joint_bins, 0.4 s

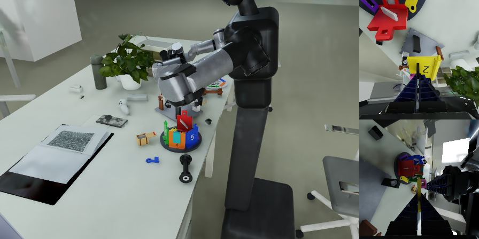R joints -44 -44 38 -65 -124 80 81, 346 -62 179, -28 87 -41, -6 41 91, 8. L joints -58 56 -63 -113 81 45 -65, 329 -24 189, 7 -62 -78, 100 4 5, 7. Camera -52 1177 834, 25 -80 -54, -96 -29 0

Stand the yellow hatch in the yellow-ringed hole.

128 128 128 127 129 127 129 0 128 128 128 128 128 128 128 58
